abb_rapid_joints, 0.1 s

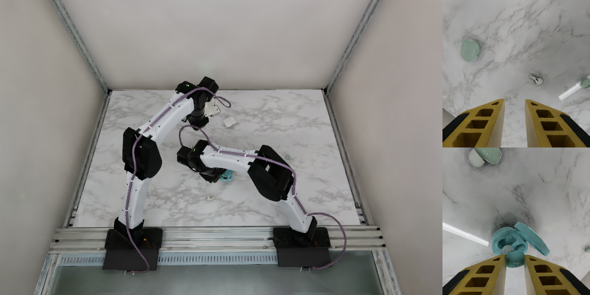R joints 61 124 96 -71 24 17, 248 -13 55, 27 -33 -90, 64 -64 43, 19. L joints -31 127 124 -76 -15 26, 422 89 153, 28 11 -95, -79 -53 -30, 21. Camera -167 -6 951, 51 -1 -86, -1 -100 1
T_ROB_R: MoveAbsJ [60.8,124.5,96.0,-70.9,23.9,16.7], vmax, fine, tool0;
T_ROB_R: g_MoveTo 19.5;
T_ROB_L: MoveAbsJ [-31.5,126.8,123.8,-75.9,-14.6,25.8], vmax, fine, tool0;
T_ROB_L: g_MoveTo 20.5;

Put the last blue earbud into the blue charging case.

T_ROB_R: MoveAbsJ [60.6,122.6,93.1,-68.2,23.4,10.9], vmax, fine, tool0;
T_ROB_R: g_MoveTo 15.0;
T_ROB_L: MoveAbsJ [-31.5,126.8,123.7,-75.9,-14.6,25.8], vmax, fine, tool0;
T_ROB_L: g_MoveTo 20.0;
